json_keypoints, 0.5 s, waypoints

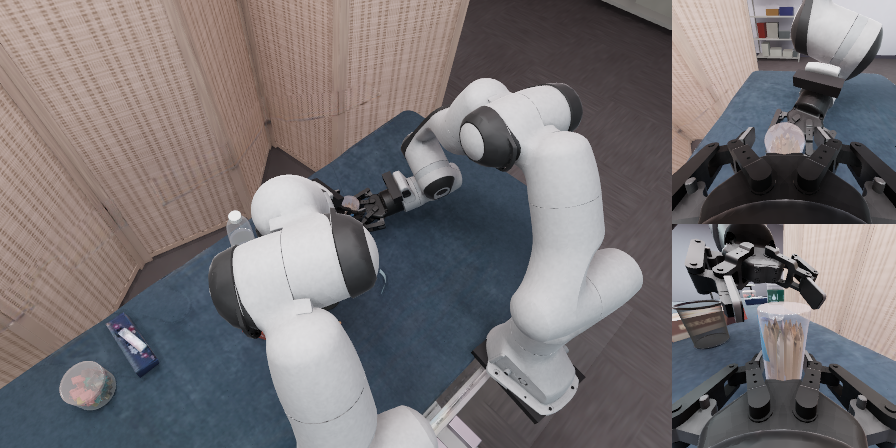R 538 -139 46, 31 92 -26, 95 -32 0, 51. L 539 -140 122, 18 -85 -50, -98 -21 0, 85. Camera -26 308 1091, 45 -32 -83, -58 -81 0
{"right": {"points": [501.0, -248.7, 76.9, 504.0, -127.5, 46.0, 571.7, -150.1, 46.1]}, "left": {"points": [518.1, -38.4, 182.4, 488.3, -150.9, 122.5, 590.6, -129.2, 122.1]}}

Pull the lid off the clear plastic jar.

{"right": {"points": [501.1, -248.8, 76.5, 523.0, -133.8, 45.9, 552.7, -143.7, 45.8]}, "left": {"points": [519.7, -36.8, 181.9, 490.0, -149.3, 121.7, 592.5, -127.5, 121.7]}}
